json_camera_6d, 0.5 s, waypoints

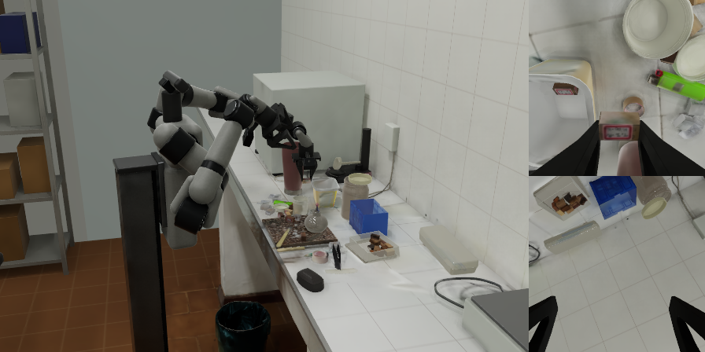R 78 -117 1577, 70 48 53, -6 -70 71, 89. L 157 8 2020, 4 93 37, -100 5 -3, 29. Camera 814, 0 -94 -34
{"right": {"position": [0.078, -0.117, 1.577], "rotation": [-0.708, 0.533, 0.463, -0.059, -0.698, 0.713], "gripper": 0.089}, "left": {"position": [0.157, 0.008, 2.020], "rotation": [0.050, 0.371, -0.927, -0.998, 0.054, -0.032], "gripper": 0.029}}

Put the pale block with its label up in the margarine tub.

{"right": {"position": [0.078, -0.117, 1.577], "rotation": [-0.708, 0.533, 0.463, -0.059, -0.698, 0.713], "gripper": 0.089}, "left": {"position": [0.232, 0.032, 2.087], "rotation": [0.039, 0.395, -0.918, -0.998, 0.068, -0.013], "gripper": 0.022}}
